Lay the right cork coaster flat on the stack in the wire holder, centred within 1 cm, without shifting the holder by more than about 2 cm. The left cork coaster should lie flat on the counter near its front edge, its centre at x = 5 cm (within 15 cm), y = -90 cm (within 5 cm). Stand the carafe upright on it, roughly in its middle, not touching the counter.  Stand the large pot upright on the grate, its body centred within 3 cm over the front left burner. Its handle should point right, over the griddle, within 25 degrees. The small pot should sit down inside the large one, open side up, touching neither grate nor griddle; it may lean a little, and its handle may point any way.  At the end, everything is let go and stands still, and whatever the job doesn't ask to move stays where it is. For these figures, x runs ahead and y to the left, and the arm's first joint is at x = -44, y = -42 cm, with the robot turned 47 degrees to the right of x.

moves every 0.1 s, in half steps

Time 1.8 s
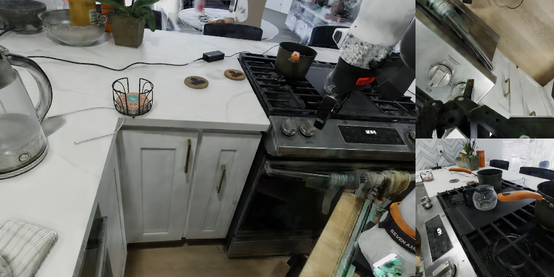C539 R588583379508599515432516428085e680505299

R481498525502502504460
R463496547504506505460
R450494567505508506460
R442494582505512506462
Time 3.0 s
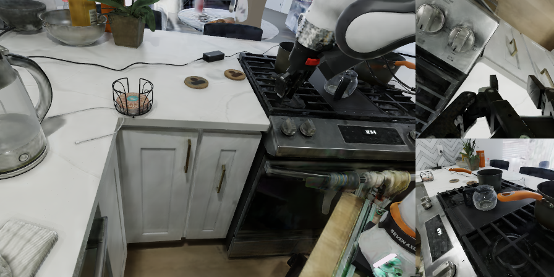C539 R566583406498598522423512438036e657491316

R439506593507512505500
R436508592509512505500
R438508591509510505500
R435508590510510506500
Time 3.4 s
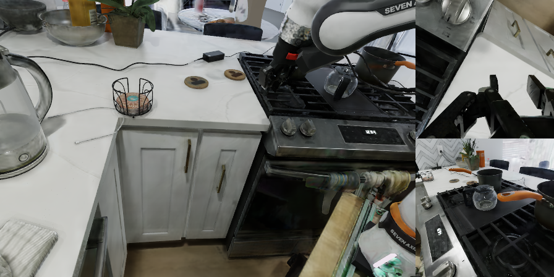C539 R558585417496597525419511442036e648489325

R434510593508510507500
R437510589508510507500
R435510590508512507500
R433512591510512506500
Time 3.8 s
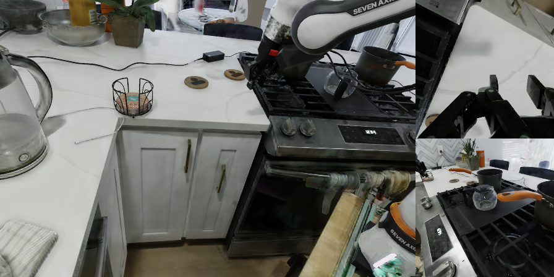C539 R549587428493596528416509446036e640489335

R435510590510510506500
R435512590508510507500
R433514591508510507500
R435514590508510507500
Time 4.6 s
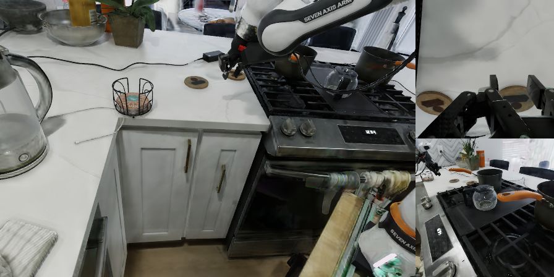C539 R531592450489593535411506455036e625494354

R435516594507512510500
R437516593507510510500
R438518595509510509500
R436518596509510509500
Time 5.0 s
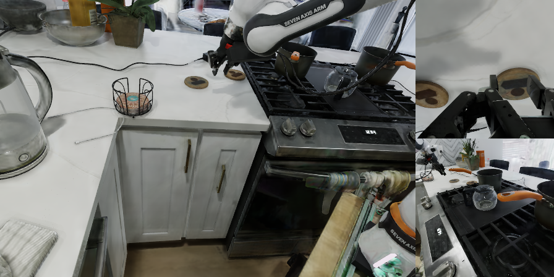C539 R523595461487592538409503460036e618500364

R436518592509510509500
R434520593509510509500
R434520593511510508500
R435520590510508506500
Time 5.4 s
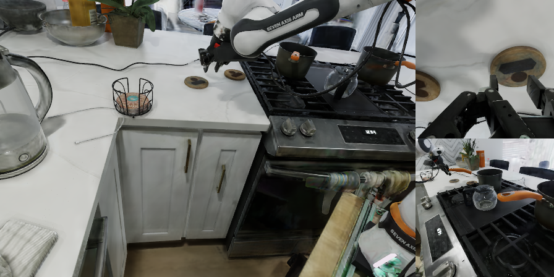C539 R515598473485590541407501464036e612507372

R434522593507506505500
R436524592506504504500
R441522589
R456518569
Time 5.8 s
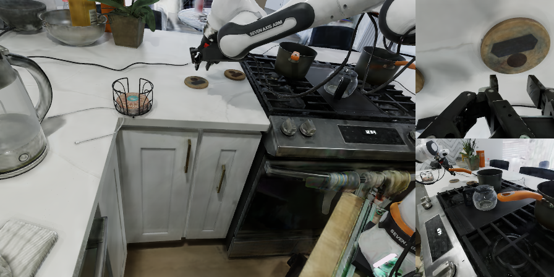C539 R507602483483589543406498466036e605516379

R463516561
R470512553
R475510548
R479508544
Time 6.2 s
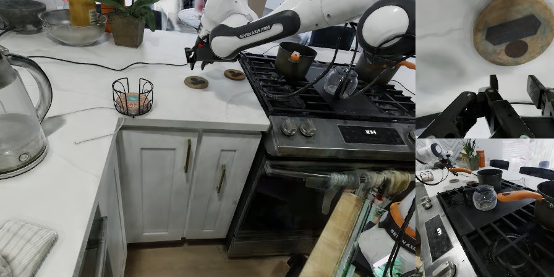C539 R503605490483588544406498467036e601524384

R483508537
R486506531
R487506529
R488504526
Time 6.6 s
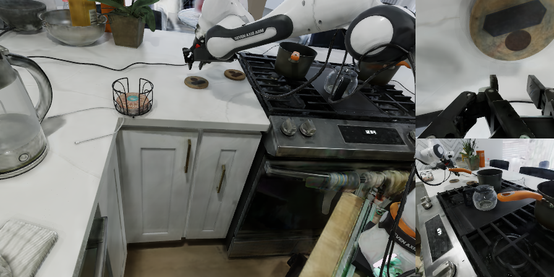C539 R501606494483588544406499467036e599529386

R490504525
R491504522
R495502516
R496500511
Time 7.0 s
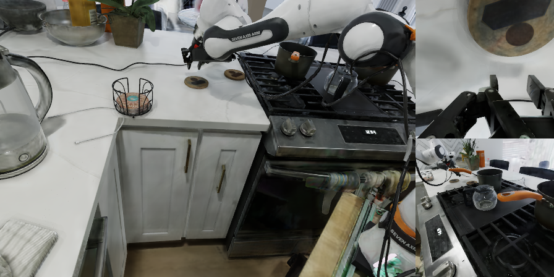C539 R500607496484588544406499467036e598532388

R496498506
R500496504
R500496504
R501496502
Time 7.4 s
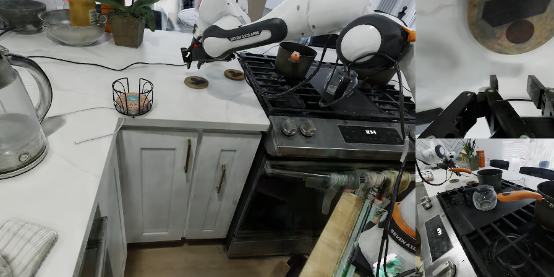C539 R500607496484588544406500467036e597533388

hold
hold
hold
hold
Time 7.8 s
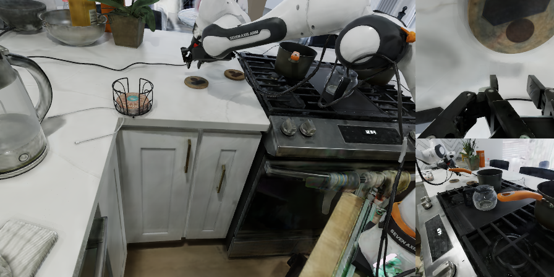C539 R500607497484588544406500466036e597533388

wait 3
R499504503
R498510505
R497512508
R497516508
R495518507
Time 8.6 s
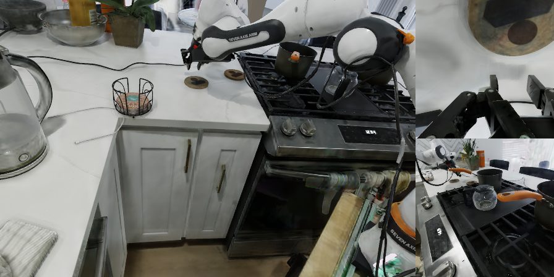C539 R500609497485589544406500466036e597535388

R496516506
R495516507
R495516507
R495514507
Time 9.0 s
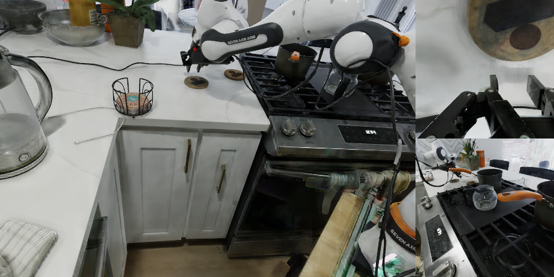C539 R500612498485589544406500467036e596536389

R494514505
R494516505
R495514504
R500500500500500500500
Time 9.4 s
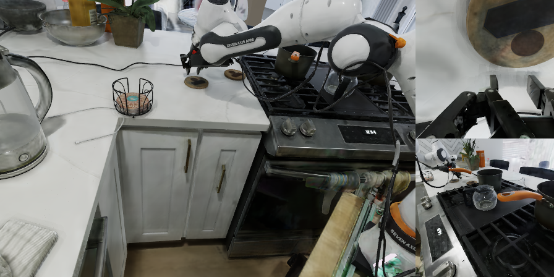C539 R500614498486589543406501467036e596538389

R500500500
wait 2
R503498492
R505496487
R513496467497500499500
R522496449495500498500
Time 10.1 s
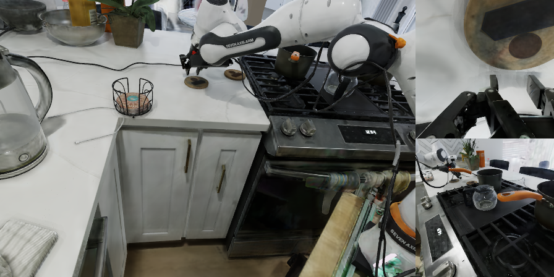C539 R499615496486589543406501466036e596537389

R532496424489500496500
R540490405487502497500
R541488411490502498500
R545488402493502499500
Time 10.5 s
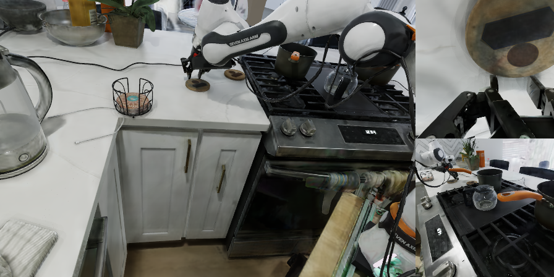C539 R502615488488591538406502465036e597530386

R548490394
R546492399
R552492392
R554492389
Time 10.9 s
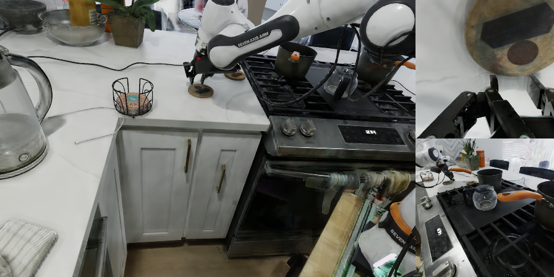C539 R505615476487592536406501465036e601520380

R551490404
R553490405
R552488410
R546490426
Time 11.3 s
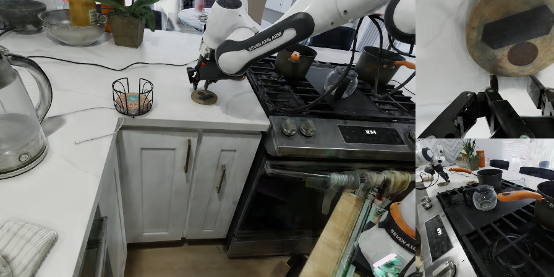C539 R509615465488593535406500466036e605513374

R544490431
R539490439
R533490453
R526466467
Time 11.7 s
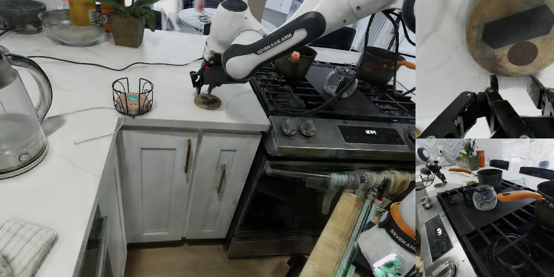C539 R512614459488593535406501466036e607508370

R520440481
R516444488
R517460485
R516480483
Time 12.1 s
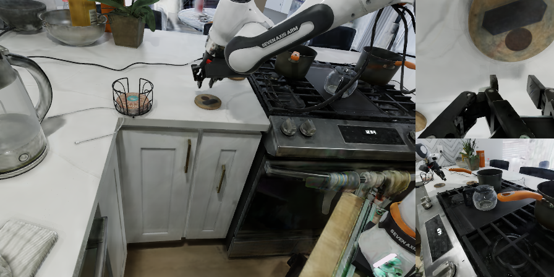C539 R512608459487592537406500466036e609506368

R516492483
R515498481
R515496481
R514494484
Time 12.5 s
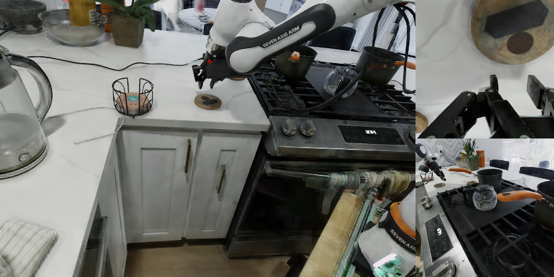C539 R513608458488592537406501466036e610505368

R510492488
R505492493
R502496499
hold
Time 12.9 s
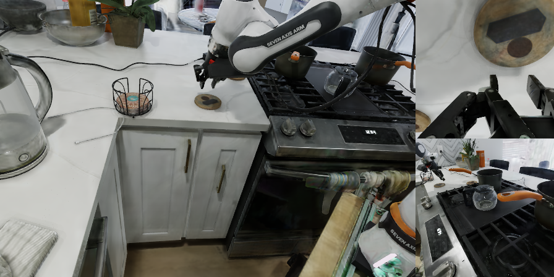C539 R515607456488592537406501466036e611504366

R498502505
R498504505
R495502504
R495502504
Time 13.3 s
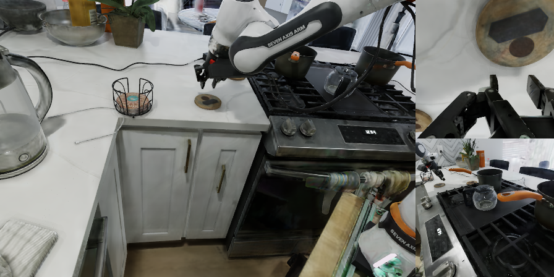C539 R515607456488592537406501466036e611504366

R495502503
R495502503
R495502503
R495502504
R495502504
R495502504
R495502504
R495502504
R495502504
R495502504
R496500502
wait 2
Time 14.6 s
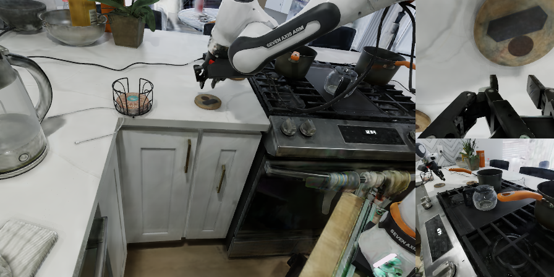C539 R514607457488592537406501466036e611504367

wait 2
R514494524500504500500
R526488552503508501500
R534486564503510501500
R540486576503510501500
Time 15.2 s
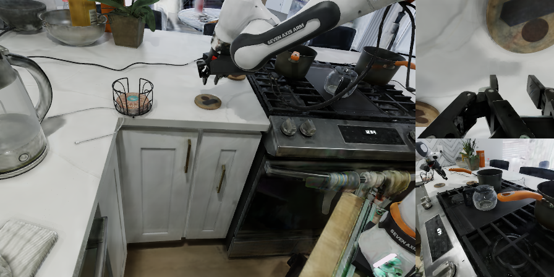C539 R518605463488591539405500470036e611505368

R541488580502510499500
R537490571502508499500
R538490573502508499500
R539492575501510497500
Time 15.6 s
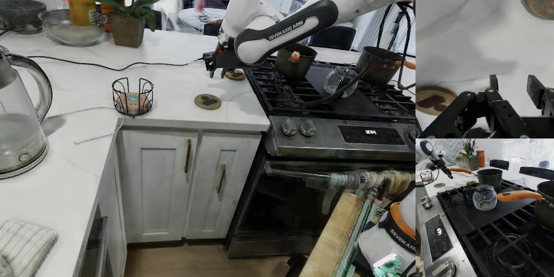C539 R524603475490590542403500476036e612506372

R535492567499508498500
R537494571499508498500
R539496575499508498500
R535498567497508499500
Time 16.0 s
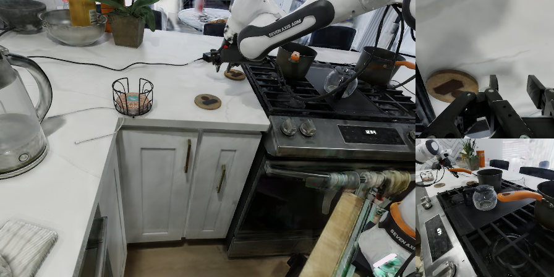C539 R530602487492589545402500481036e612508375

R537500571497510499500
R536502574497510499500
R533502566497508499500
R531506572497508499500
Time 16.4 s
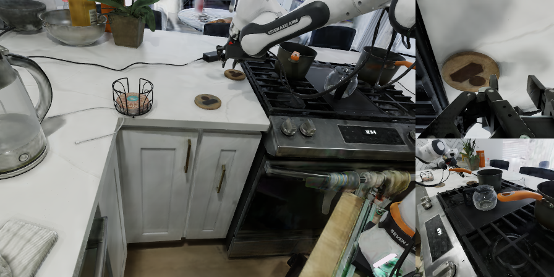C539 R536602498494588547401500487036e612512380

R533508575497510499500
R527508569497508499500
R525512574497508499500
R523514574497506499500
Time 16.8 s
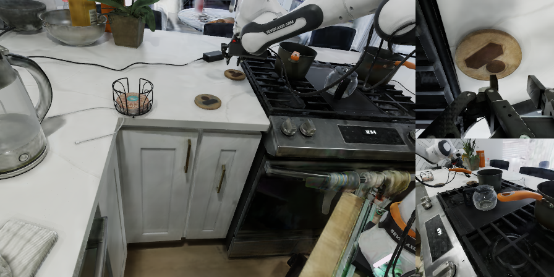C539 R542603510497588548400500493036e612517385

R519514571497506499500
R509512551
R502514541
R498514532
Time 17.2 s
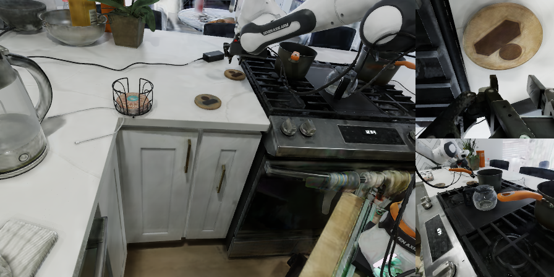C539 R545605518498587549400500496036e611523390

R497514530
R498514528
R498512523
R498510519
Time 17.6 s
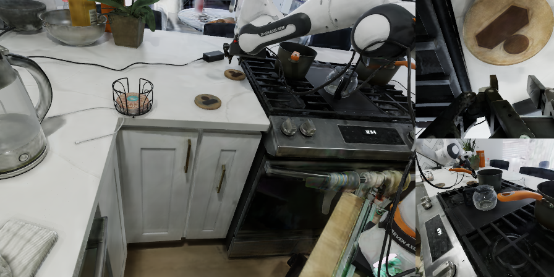C539 R545607523498587549400500496036e610527393

R496508515494498501500
R495508513494498501500
R495508513494496501500
R495508507496496500500
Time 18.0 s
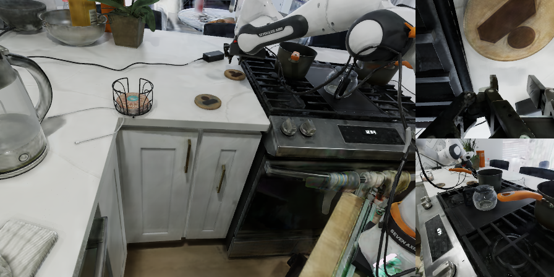C539 R546608526498587549400500496036e610530395

R494506501496496500500
R491504495493496499500
R492500493493496499500
R492500493494496501500
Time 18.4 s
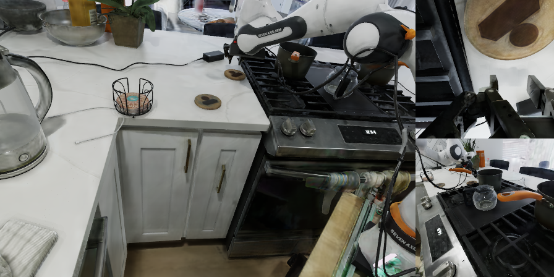C539 R546608527498587549400500496036e609531396

R493500490494498501500
R494500492
R495500494
R496500495
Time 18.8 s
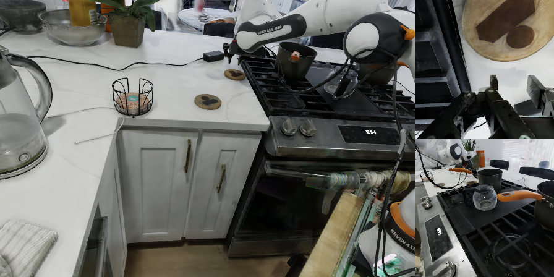C539 R545608526497588547400500495036e609532396

R496502497
hold
hold
hold
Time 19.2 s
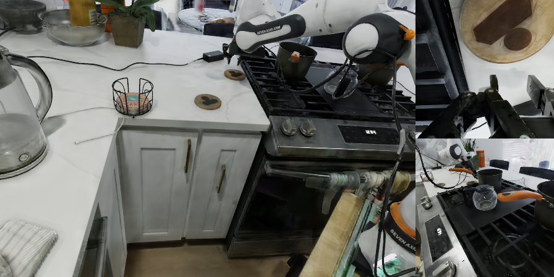C539 R545608526497589546400500495036e609532396

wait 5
R503500505
R503504512502498499500
R502504513
R501508515
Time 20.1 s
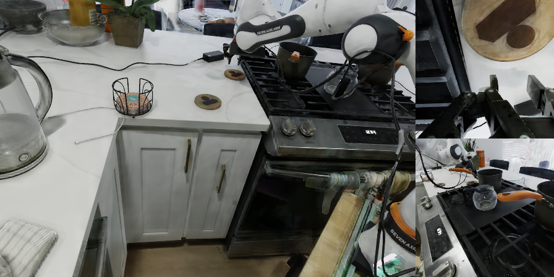C539 R545608527498588547400500495036e609533396

R501512515
R501512515
R501514515
R502514517500496500500
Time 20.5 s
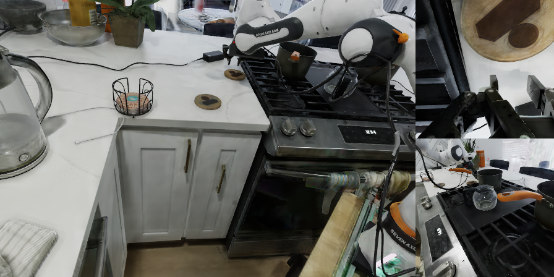C539 R545610528498588547400500495036e609535397

R501512515
R503514514
R503516514
R503514512498496501500
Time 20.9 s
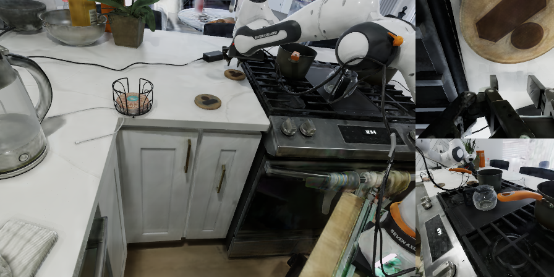C539 R545612530498588547400501494036e608537398

R503516510
R502516508
R501512506
R500514504
